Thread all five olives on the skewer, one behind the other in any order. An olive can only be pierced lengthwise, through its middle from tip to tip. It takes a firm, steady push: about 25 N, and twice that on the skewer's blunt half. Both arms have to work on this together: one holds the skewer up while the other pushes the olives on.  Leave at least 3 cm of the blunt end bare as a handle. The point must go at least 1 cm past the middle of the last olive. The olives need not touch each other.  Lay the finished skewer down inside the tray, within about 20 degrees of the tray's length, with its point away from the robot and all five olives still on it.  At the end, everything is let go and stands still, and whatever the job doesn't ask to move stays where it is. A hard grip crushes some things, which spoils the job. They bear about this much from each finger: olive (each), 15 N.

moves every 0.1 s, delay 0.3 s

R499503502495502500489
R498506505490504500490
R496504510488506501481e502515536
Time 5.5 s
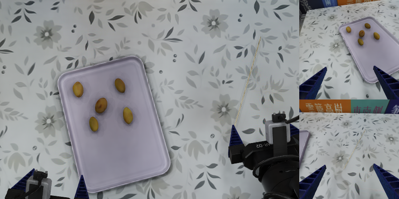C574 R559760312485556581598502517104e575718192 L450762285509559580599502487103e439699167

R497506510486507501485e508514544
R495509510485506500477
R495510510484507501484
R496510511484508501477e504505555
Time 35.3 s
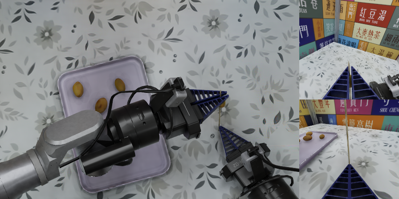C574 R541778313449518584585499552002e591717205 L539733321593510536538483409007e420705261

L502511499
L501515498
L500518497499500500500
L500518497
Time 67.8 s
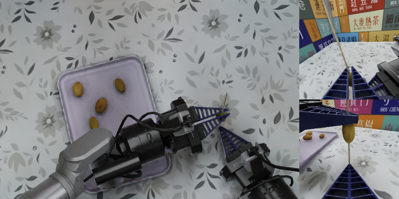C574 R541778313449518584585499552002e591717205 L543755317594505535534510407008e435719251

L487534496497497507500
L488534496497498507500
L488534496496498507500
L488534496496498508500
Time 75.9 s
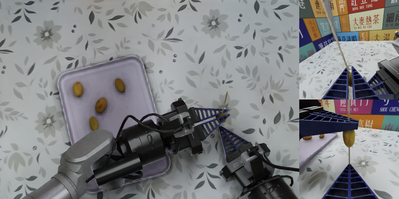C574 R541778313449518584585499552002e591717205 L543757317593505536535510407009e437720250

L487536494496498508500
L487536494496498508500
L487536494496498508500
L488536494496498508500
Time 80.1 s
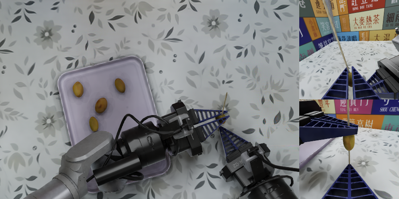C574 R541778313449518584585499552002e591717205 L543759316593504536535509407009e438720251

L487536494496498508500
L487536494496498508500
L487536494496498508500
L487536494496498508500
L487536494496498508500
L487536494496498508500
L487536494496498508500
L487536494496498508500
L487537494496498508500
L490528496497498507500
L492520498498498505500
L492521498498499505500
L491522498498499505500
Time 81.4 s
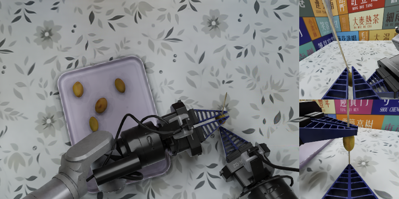C574 R541778313449518584585499552002e591717205 L543759316593504536535509407009e438719251

L491522498498499505500
L492522498498498505500
L492522498498498506500
L492522498498499506500
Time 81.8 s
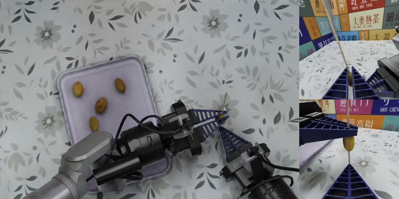C574 R541778313449518584585499552002e591717205 L543759316593504536535509407009e438719251

L491522497498499505500
L491522497498499505500
L492522498498498505500
L492522498498498505500
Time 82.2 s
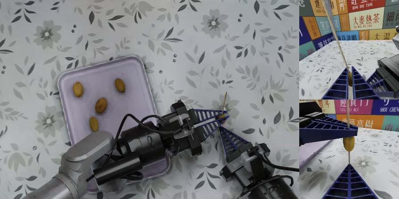C574 R541778313449518584585499552002e591717205 L543759316593505536535509407009e438719251

L493514500498499504500
L495507501499499503500
R500496500 L496498503500499502500
R501492500 L497489504
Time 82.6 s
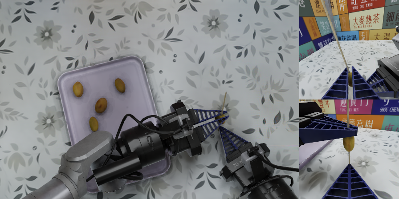C574 R541778313449518584585499552002e591717205 L543759316593504536535510407009e438719251

R501489500 L489487499500499500511
R501490499 L480488495500500500511
R501493500 L475494500495495501523
R501496500 L474495507492489502517
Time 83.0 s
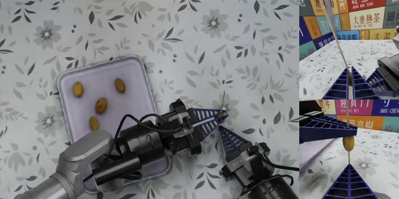C574 R541776313449519584585499552002e592717204 L542757317593506536536510407010e434718251

R501499500 L476497509490487503509
L479499509488486503500
L480499510488486503500
L480500510488486503500
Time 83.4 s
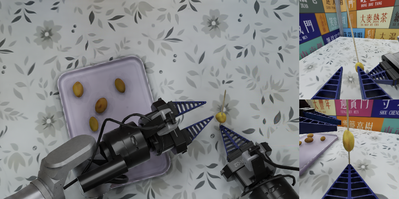C574 R541774313449519584585499552002e593716203 L531755318588512545545503411034e424716247

L480501512488485503500
L481501511488485503500
L481502511488485504500
L481502512489486504500
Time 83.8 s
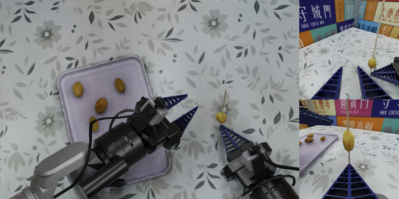C574 R541774313449519584585499552002e593716203 L522755323576526560564491423034e419715244

L481502512489486503500
L482502512489486503500
L483502512489486503500
L482502513488485503500
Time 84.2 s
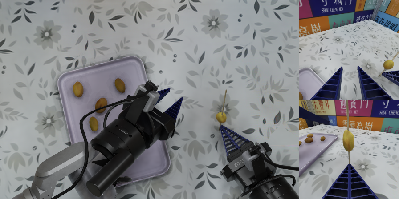C574 R541774313449519584585499552002e593716203 L513757328559542569580483442034e419715244

L482503512488485503500
L483503512489486503500e518504510
L482505512489486503500e520504511
L480507513488485504500
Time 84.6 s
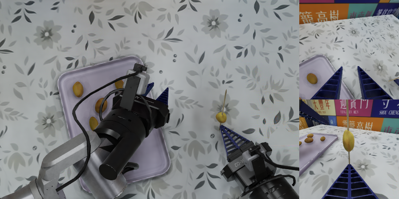C574 R541774313449519584585499552002e593716203 L505759333541557571591480464034e423715248

L480507512488485504500
L481507511489485504500
L481510510488485504500
L482511510488485503500
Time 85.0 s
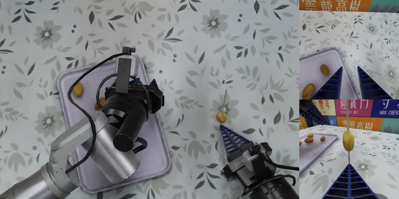C574 R541774313449518584585499552002e593716203 L497762338523571567597480488034e430716253

L480511508488485504500
L480513506488485504500
L483515503489485503500
L486515499489487503500
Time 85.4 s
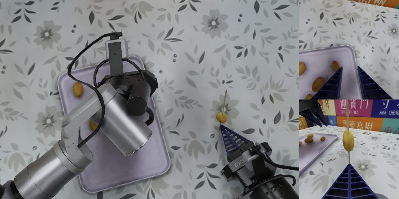C574 R541774313449518584585499552002e593716203 L489766342505583556598486512034e438714260

L491512498492491503500
L495509497495494502500e504491510
L497509494496495501500e500492508
L495507496497496502500
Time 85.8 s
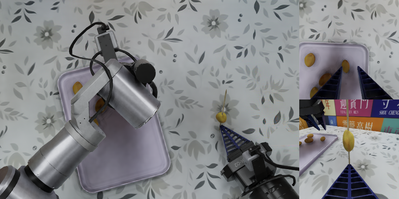C574 R541774313449518584585499552002e593716203 L483771343492590543595493531034e445711266

L496506496497497502500
L498506495497498501500
L499505496498497501500
L499506496498497501500e499494506
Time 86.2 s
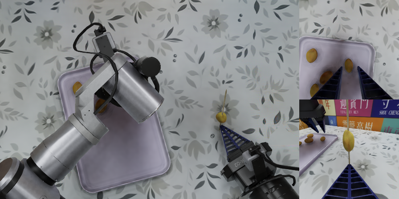C574 R541774313449518584585499552002e593716203 L482774341487592537592498539034e447708269

L499505496498498501500e498493507
L496502499
hold
hold
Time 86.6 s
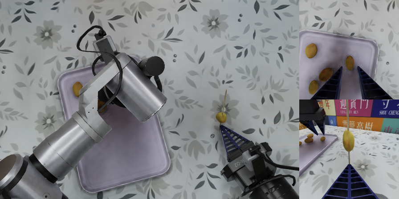C574 R541774313449518584585499552002e593716203 L482776339485593533590499543034e448707270

hold
L499503501
L499505502499499500500
L501506502
L502506502500499500500
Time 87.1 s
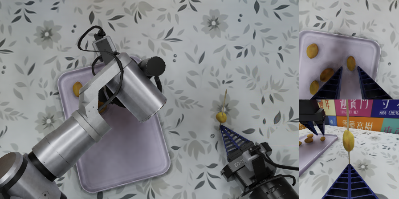C574 R541774313449518584585499552002e593716203 L481777339484593533590500543034e447706271

L502506502
L501504502e500495505
L500504503e498494506
L497504504
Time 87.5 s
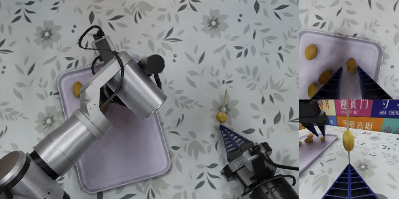C574 R541774313449518584585499552002e593716203 L481779340483593532589501545034e449706272

L498506503
L499505502
L501505501
L502506500
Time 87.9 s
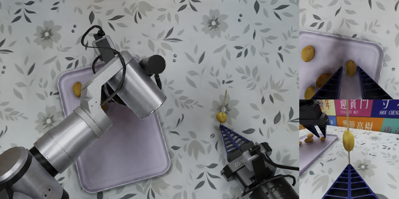C574 R541774313449518584585499552002e593716203 L481781341483593532589501545034e449704273

L502505500
L501504499e498496503
L501505499e497496504
L498504500
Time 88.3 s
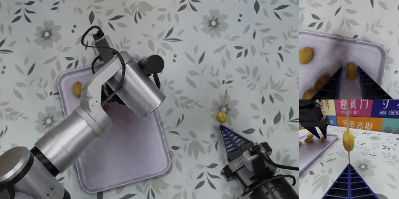C574 R541774313449518584585499552002e593716203 L480783341483593532589501545034e449704273

L499504498
L500500500
hold
hold
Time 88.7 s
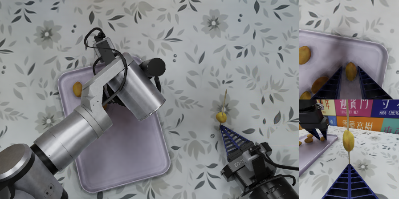C574 R541774313449518584585499552002e593716203 L481785341483593532589501545034e449703274

hold
L500500500500500500495
L500500500500500500495
L500500500500500500490
L500500500500500500490
L500500500500500500490
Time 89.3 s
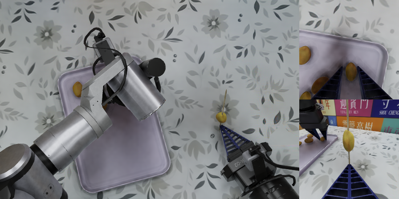C574 R541774313449518584585499552002e593716203 L481785341483593532589501545032e449703274

L500500500500500500490
L500500500500500500490
L500500500500500500495
L500500500500500500495
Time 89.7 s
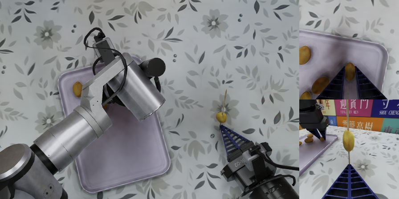C574 R541774313449518584585499552002e593716203 L481785341483593532589501545022e449703274

L500500500500500500495
L500500500500500500505
hold
hold
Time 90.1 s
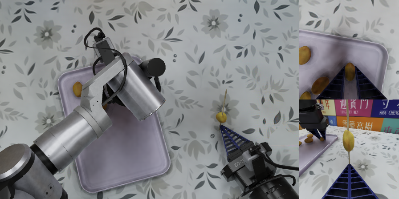C574 R541774313449518584585499552002e593716203 L481785341483593532589501545022e448704273

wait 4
L500491500503500499500
L501481499505499498500
L504472498511499497500
L507467498516499496500
L511465493517501496500
L513463491518501496500
L515464489518501497500
